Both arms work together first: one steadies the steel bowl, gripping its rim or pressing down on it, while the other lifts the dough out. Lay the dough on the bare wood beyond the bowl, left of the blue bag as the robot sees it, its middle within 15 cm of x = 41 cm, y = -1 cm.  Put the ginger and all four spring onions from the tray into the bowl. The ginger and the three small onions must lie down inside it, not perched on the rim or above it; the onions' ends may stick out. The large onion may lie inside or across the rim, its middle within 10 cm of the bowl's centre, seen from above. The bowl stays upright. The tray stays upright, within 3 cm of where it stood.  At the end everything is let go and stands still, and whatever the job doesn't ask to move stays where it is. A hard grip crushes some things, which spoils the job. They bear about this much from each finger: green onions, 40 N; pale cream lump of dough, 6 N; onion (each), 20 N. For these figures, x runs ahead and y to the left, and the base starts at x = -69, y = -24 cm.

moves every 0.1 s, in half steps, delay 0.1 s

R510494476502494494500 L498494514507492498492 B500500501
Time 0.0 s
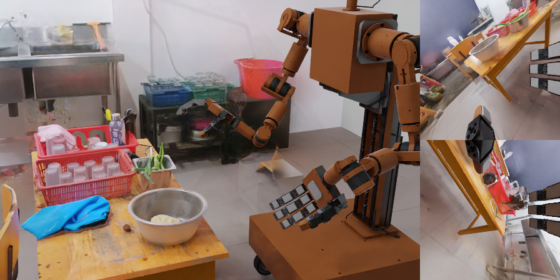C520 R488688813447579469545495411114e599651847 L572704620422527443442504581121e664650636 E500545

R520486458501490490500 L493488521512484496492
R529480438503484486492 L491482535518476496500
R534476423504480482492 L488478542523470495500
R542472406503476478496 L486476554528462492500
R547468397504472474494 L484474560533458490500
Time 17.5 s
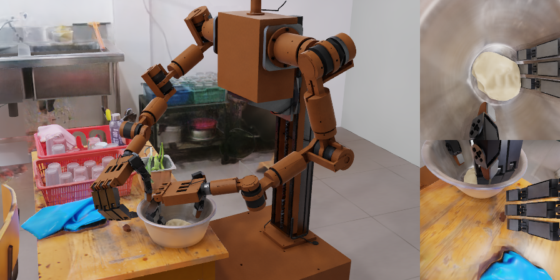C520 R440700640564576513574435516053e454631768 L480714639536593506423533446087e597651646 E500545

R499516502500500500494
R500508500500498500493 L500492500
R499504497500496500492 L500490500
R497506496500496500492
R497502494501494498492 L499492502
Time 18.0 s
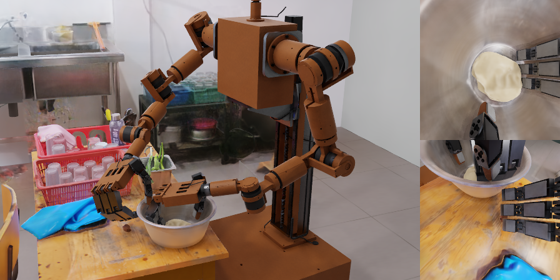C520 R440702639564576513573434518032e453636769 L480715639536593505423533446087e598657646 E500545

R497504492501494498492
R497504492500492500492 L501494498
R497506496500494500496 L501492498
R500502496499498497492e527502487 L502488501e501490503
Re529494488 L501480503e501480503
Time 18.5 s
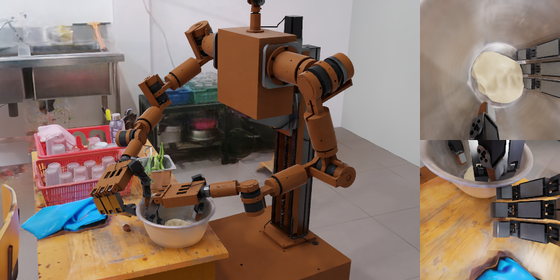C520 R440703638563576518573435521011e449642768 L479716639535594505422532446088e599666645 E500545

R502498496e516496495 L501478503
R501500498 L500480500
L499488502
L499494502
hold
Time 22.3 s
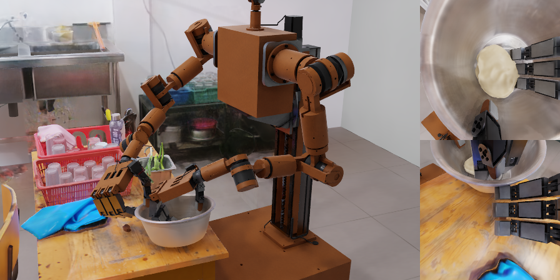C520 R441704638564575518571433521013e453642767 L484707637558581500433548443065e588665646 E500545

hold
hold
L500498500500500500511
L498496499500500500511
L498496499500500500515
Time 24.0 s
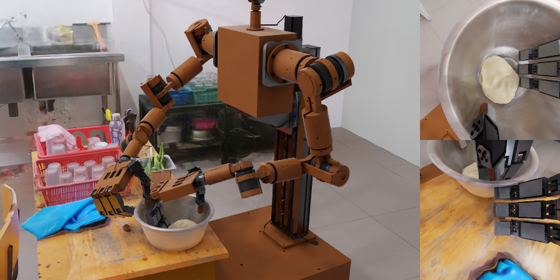C520 R440703637564575518572434521013e452642766 L482708634548588499427539444091e593665644 E500545

L495510484500500513500
L495510484499498511500
L494510486498498508500
L496510495501500503496
L495508502
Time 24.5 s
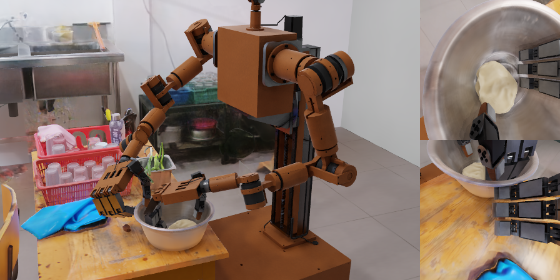C520 R440703637564575518572434521013e452642766 L481712631539592498424531443086e598665641 E500545

L494506503504500497495
L495504504506498497495
L494506503505498498495
L494506503503500499495
L494508503503504499495
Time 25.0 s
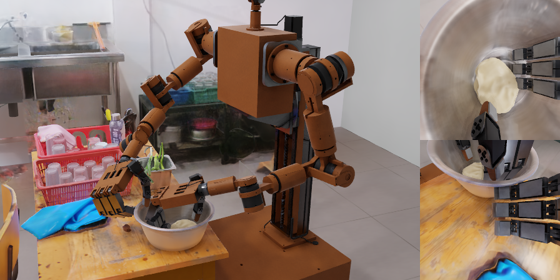C520 R440703637564575518572434521013e452642766 L480714632541591502425535444074e596665641 E500545

L492512503504506497495
L490512502502508496495
L490512502502510496495
L493506501502508496495
L496502500502506496495
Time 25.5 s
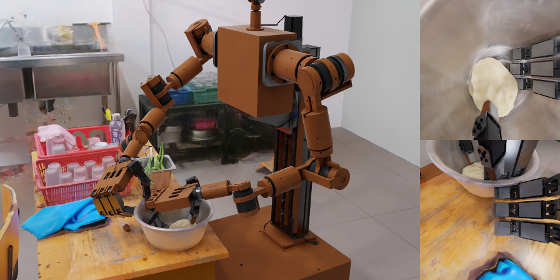C520 R440703637564575518572434521013e452642766 L477716632543590501422538449055e592666637 E500545

L501494498503506495495
L505482496505504496495
L507476495505504496500
L507472495505504496495
L506480497502502496495
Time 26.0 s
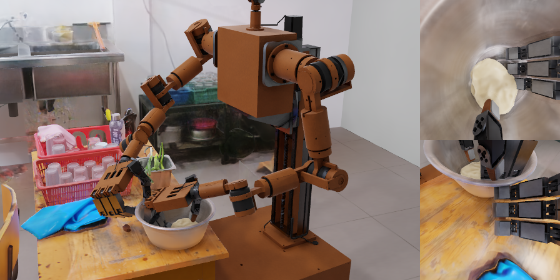C520 R441703637564575518572433521013e452642766 L479714633547588503422544455048e589666632 E500545

L504490497e495500504
L503496499
hold
hold
hold
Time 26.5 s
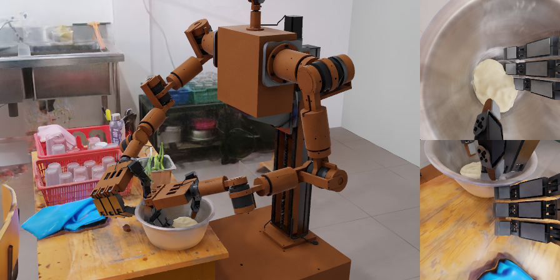C520 R441703637564575518571433521013e452642766 L479711632548588503422544456044e589666632 E500545

hold
L507494499499500502517
L514490496498498504517
L516492495495498506523
L518494496494498508520
L509502496493496510513
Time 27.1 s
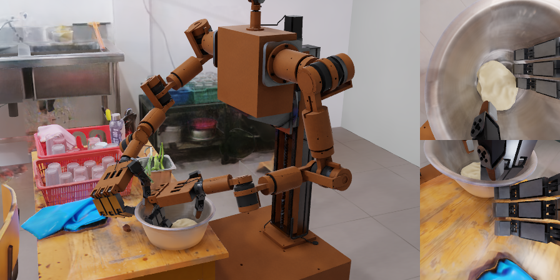C520 R440703637564575518572434521013e452642766 L482710631545589501421540454079e593666633 E500545

L500510496491496513508
L496520498492496516505
L494526499492496516505
L496522503494498511500
L501518503497498505500
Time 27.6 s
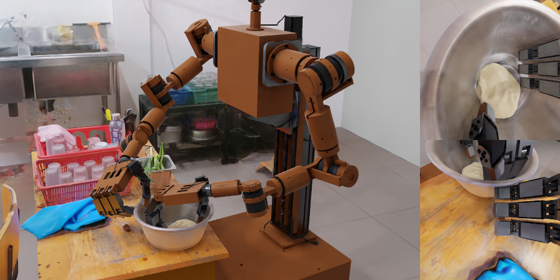C520 R440703637564575518572434521013e452642766 L481714629533594493418525448093e599665639 E500545

L501512503
L499508502497498501500
L500504500
hold
hold
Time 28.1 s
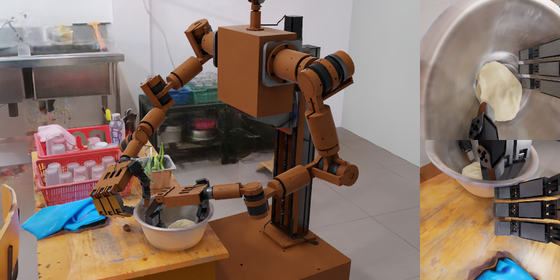C520 R440703637564575518572434521013e452642766 L481716630531595492418522447092e600665641 E500545

hold
L497504496492508498495
L497506494487514495495
L495506488483518493493
L494508486481522492493
L495508484483522493493
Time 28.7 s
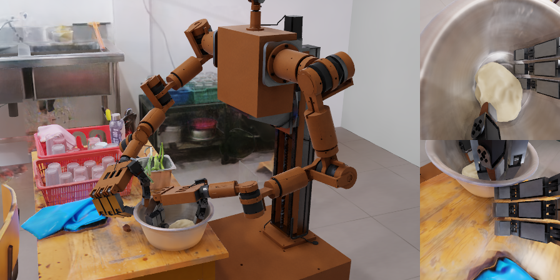C520 R440703637563575518572434522013e452642766 L480716630533593482413522455079e597665636 E500545

L498508483487522495493
L504506484495520497493
L500500500500500500493 B500500500
L500500500500500500500 B500500500
L501498507502504501493
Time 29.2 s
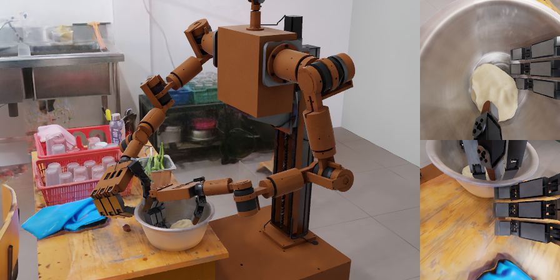C520 R441703637564575518571434522013e452642766 L479715631534592479411523461065e594666631 E500545

L498498504500500500495
hold
hold
hold
hold
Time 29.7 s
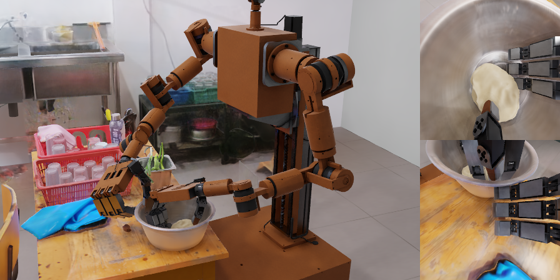C520 R441703637564575518571433522013e452642766 L479715631534592479411524461058e594666630 E500545

L498494495507500499495
L495490488514500499495
L494486490521500500500
L495486488521498500500
L502490492520500501500
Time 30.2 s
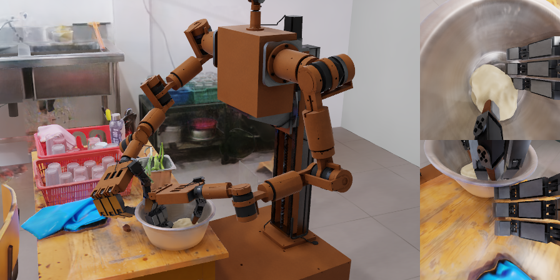C520 R441703637564575518571433522013e452642766 L479713630534593490411529464053e592666628 E500545

L506494497519504503500
L509492500520506506500
L512494499519508508500
L514490499516508508500
L516486500514508508500
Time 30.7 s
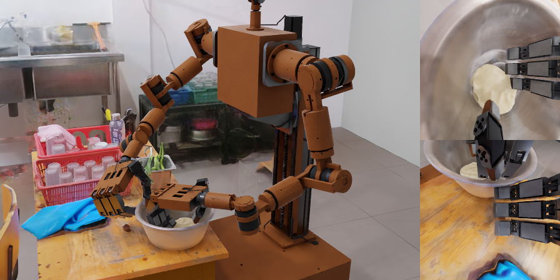C520 R441703637564575518571433522013e452642766 L481711629529596504408529473053e590666624 E500545

L517484498513510509500
L517482498512510511500
L514486499510508507500
L512490499506506506500
L505494498
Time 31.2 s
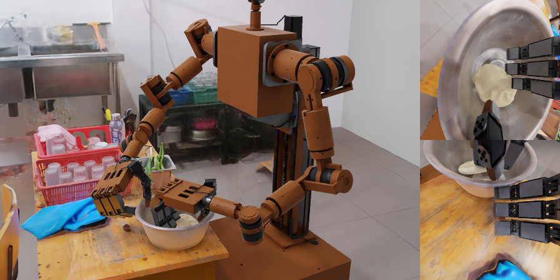C520 R441703637564575518571434522013e452642766 L484707627521597511404523483053e589665620 E500545

hold
hold
hold
L508482511519500485500
L515464519536498471500
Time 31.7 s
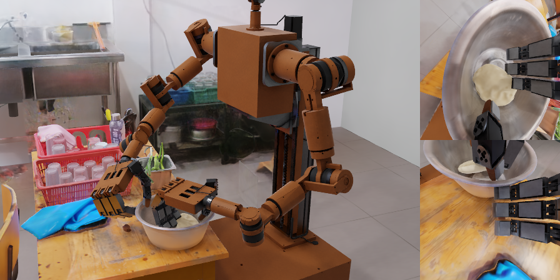C520 R441703637564575518571433522013e452642766 L486705628525595518405528485053e589665619 E500545

L513458518539496469500
L511456517539492469500
L508466511528480474500
L505476503514468478500
L505484503507466483500
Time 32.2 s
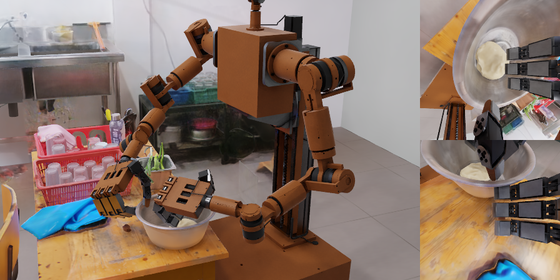C520 R441703637564575518572434522013e452642766 L488696632544576548417555488052e591665619 E500545

L504490505503468486500
L504496502502484492500
hold
hold
hold
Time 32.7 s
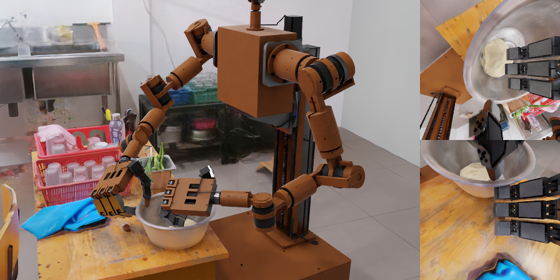C520 R440703637564575518572434522013e452642766 L490694633541571558425562477052e600665627 E500545

hold
L492506502481508506506
L485510508463516510506
L482514508455520512511
L479522509449524516512
L481526506458520514509
L485530503470514514509
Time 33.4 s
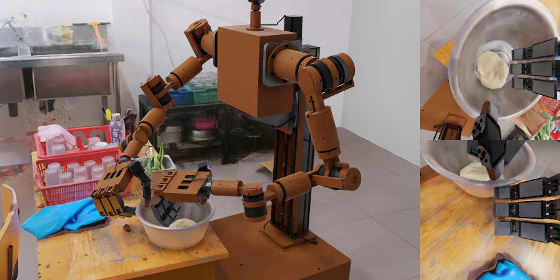C520 R441703637564575518572434522013e452642766 L485699634538590521415543470072e597665625 E500545

L486540501477510513506
L489550499482508513507
L492546502487506507500
L494540503492504502500
L494536503492502498500
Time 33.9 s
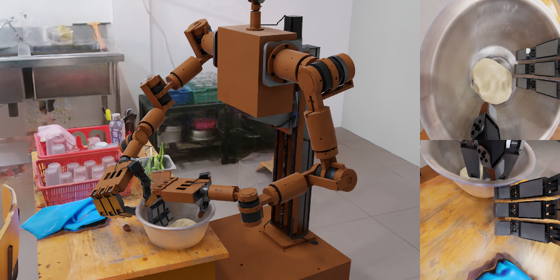C520 R441703637564575518572434522013e452642766 L482710634529596500409528470082e595666627 E500545

L497530505492500494500
L498520504494500494500
L498516504497500494500
L497510501
L498508499497500496500
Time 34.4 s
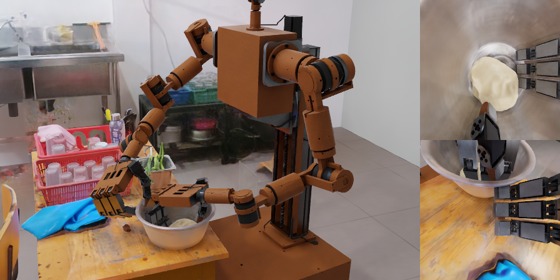C520 R441703637564575518572434522013e452642766 L481716635533594495410530469082e593666628 E500545

L498504499
hold
hold
hold
L503502499496502498500
L505502498493502496500
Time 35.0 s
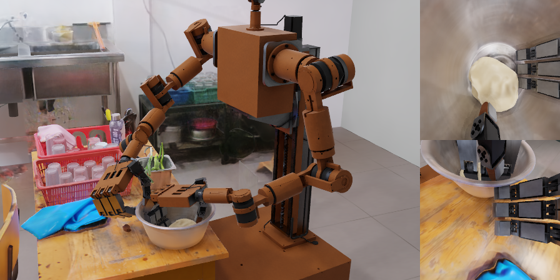C520 R440703637564575518572434522013e452642766 L480716635534594494410531469082e592666627 E500545

L506500497490502493495
L509502496490502490495
L509502496491500491500
L509498496492500489500
L511498497493500487495
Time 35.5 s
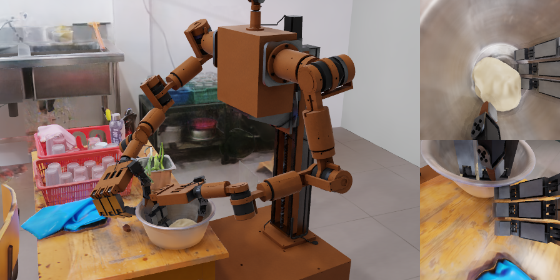C520 R440703637564575518572434522013e452642766 L482716635541590487412535467077e592665625 E500545

L510498494492500489495
L507500495494500490500
L506500497496502491500
L504502497
L504502497
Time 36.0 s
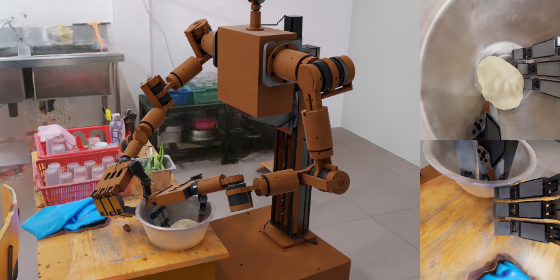C520 R441703637564575518571433522013e452642766 L483715634549586483416541466071e590665623 E500545

hold
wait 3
L503496499
L504488497499498497500
L506482497500498496500
L507476495500498496500
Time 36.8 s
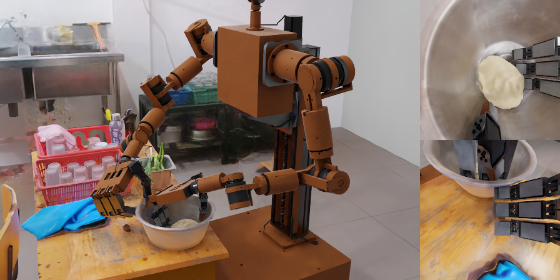C520 R441703637564575518571433522013e452642766 L484714634550585483416543466071e590665622 E500545

L510472494500496496496
L510468494500496496500
L510468494502494496500
L510470494502494496500
L509482496
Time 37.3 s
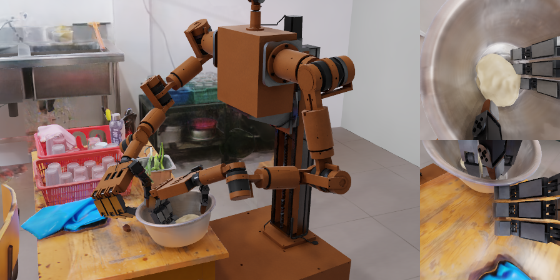C520 R441704637564574518571433522013e452642766 L487706633554583486420546462066e590665621 E500545

L505492498
L502496501
hold
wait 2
L498498504503498499500
L493496505
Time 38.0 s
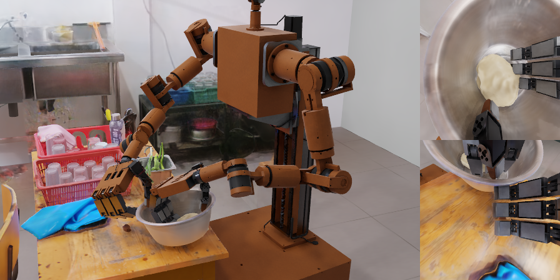C520 R442703637564574518571433522013e452642766 L487704631555583487420547461065e590665620 E500545

L493494505501496498500
L494492503
L505486496501496498500
L516480491
L525476486500496500500
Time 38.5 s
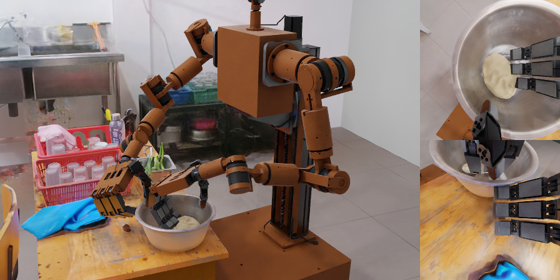C520 R441703636565574518571433522013e452642766 L487701633556582490422548460065e589665621 E500545

L532474483500494500500
L538476479500492500500
L540478480499492502500
L534484484
L526488489501496503500
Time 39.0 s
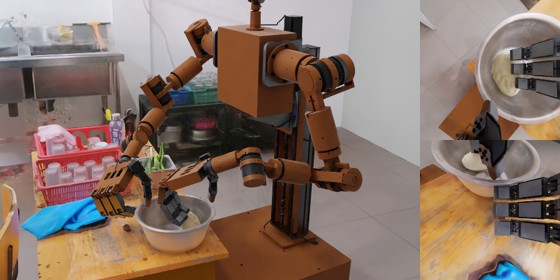C520 R441703637564574518571433522013e452642766 L495693629555583495424548456065e597665619 E500545

L513494493
L504500497
hold
hold
hold
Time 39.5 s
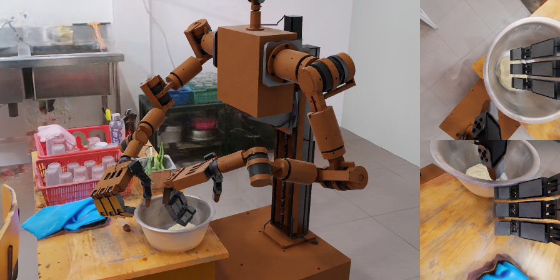C520 R441703636564575518571433522013e452642766 L498693627555583496425547454065e600665619 E500545

hold
L473502499498502504505
L447506497495502509505
L435510499494502515506
L430514499495504518507
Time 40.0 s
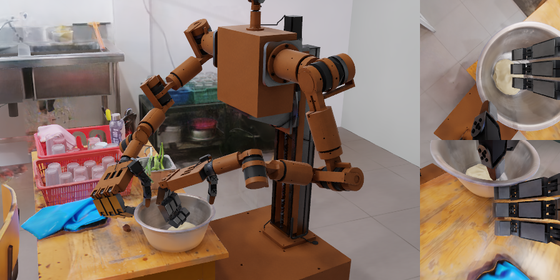C520 R441703636564575518571433522013e452642766 L490695626550586491421541453076e597665620 E500545

L449524502493504517506
L469534504491504516507
L480546507492504514500
L487556507493504512505
L493552505496502507500
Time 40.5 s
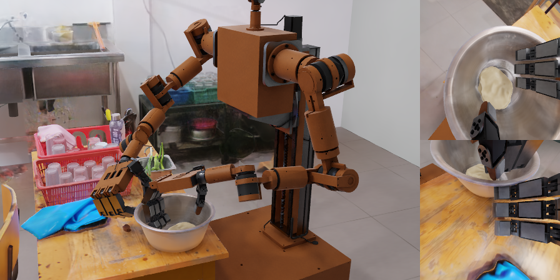C520 R441703636564575518571433522013e452642766 L480704626537591482415525454083e596665624 E500545

L497548505
L498538504e498502521
L501528503499500502500e498500521
L504514493495514497500
L509504480491526491500
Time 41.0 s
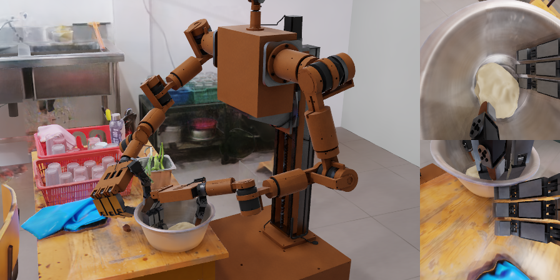C520 R441703636564575518571433522013e452642766 L480714627534592479413523457084e596665627 E500545

L509500475493530492495
L508500477499530493495
L509498484504526493500
L511498488506522494500
L509500496505512498500
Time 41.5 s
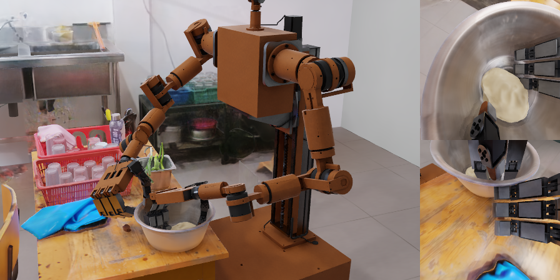C520 R441703636564575518571433522013e452642766 L482714621533589469406527479079e589663613 E500545

L504498500503506499500
hold
hold
hold
hold
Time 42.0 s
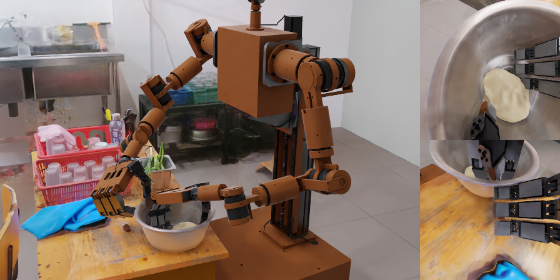C520 R441703636564575518571433522013e452642766 L483714621532589469405528484079e585662609 E500545

L496494503508496481496
L491488504513494464500
L490480502517492464500
L489476499522488467500
L501476503524478477500
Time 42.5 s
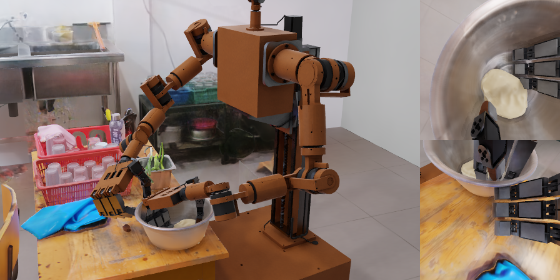C520 R440703637563575518572434522013e452642766 L481711622554582482416551484074e577660605 E500545

L512476504520470484500
L519484508518464487500
L519488508516462491500
L516494508512464495500
L511496508508468498500e547518548
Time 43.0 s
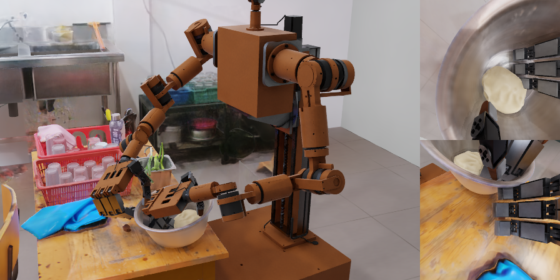C520 R440703637564575518572433522013e452642766 L485706626565574515431567473074e581662608 E500545

L506500506504482497500e523510533
hold
hold
hold
hold
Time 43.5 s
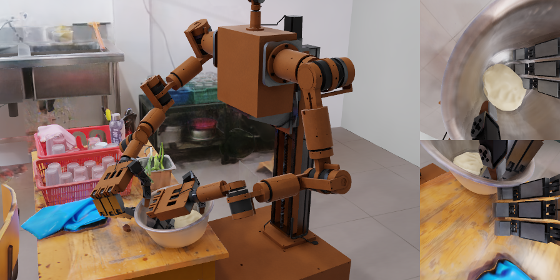C520 R441703637564575518571433522013e452642766 L486705627564573525435568468074e587664613 E500545

L505488503500496500500
L510474510500492500500
L512476516498486499500
L509478521496480498500
L503492524497460496500
L499504524499442497500
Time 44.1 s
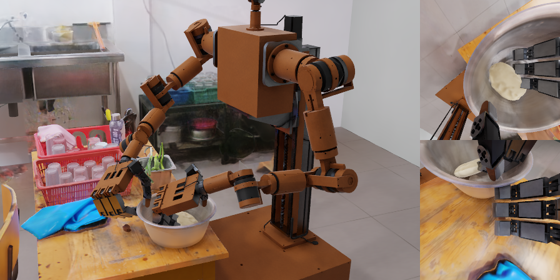C520 R441703637564575518571433522013e452642766 L488700631561571535442570458074e593664622 E500545

L496508525502432496495e523488712
L497512528504426493495e491452765
L490512527503434490500
L500500500500500500500
L500500500500500500500
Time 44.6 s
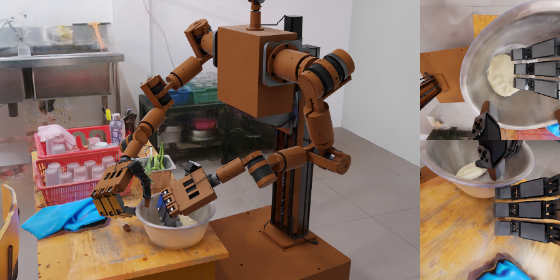C520 R441703637564575518572434522013e452642766 L485700638540569561468572439068e597660661 E500545

L503508499500486496500
L502506501499492497500
hold
hold
hold
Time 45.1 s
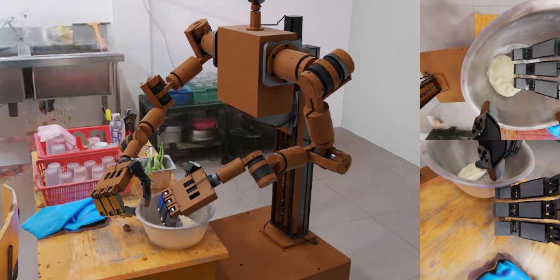C520 R441703637564575518572434522013e452642766 L484700638538568562471573438068e597660661 E500545

hold
L496502495496502500500
L491502491493504501500
L487500491487506502505
L484500492484506505505e486494518
L484500496477506506506e494490528
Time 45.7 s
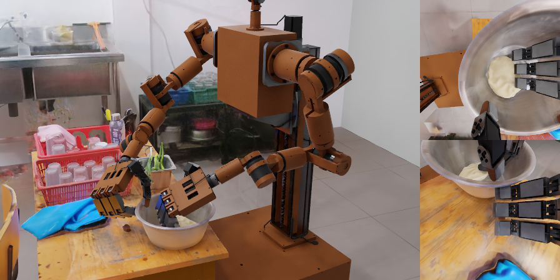C520 R441703637564575518572434522013e452642766 L483702636540574553468566432071e598660661 E500545

L480496503474504506508
L478498507461506509510
L477498513453506511511
L481498515460504511506
L488500510469504506505
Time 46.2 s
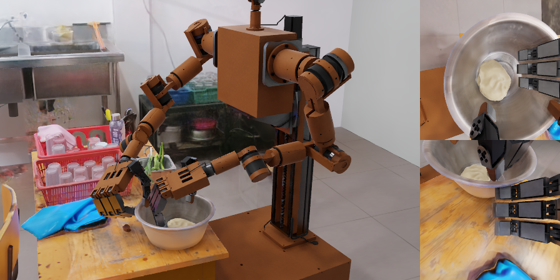C520 R440703637564575518572434522013e452642766 L478701637535590527461540417091e601658666 E500545

L493498505485502503500
hold
hold
hold
hold
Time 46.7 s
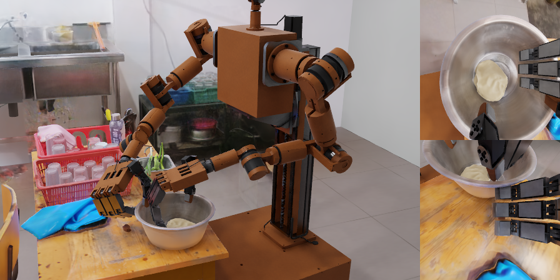C520 R440703637564575518572434522013e452642766 L476701639533593517459531414092e603657664 E500545

L511502497499514497500
L522502493497526494500
L526504489495536493500
L524506488495542493500
L518508487493540492500
L510510485493538492500e485508383
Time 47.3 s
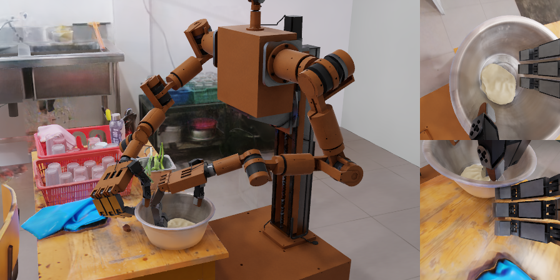C520 R440703637564575518572434522013e452642766 L483703637542591503438531428092e607663639 E500545

L502512488495536493505e473500393
L499514488495536493505
L499518488494530494500
L497518489494522494500
L497518494495514497505
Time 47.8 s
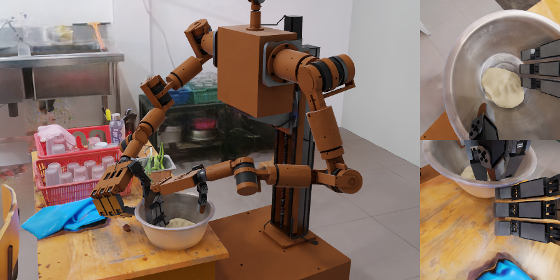C520 R440703637564575518572434522013e452642766 L483707633546588484421532448097e601663613 E500545

L498520495496508498505
L499520497
L499518497498504499500
L499512497498506499500
L502510496501506498500
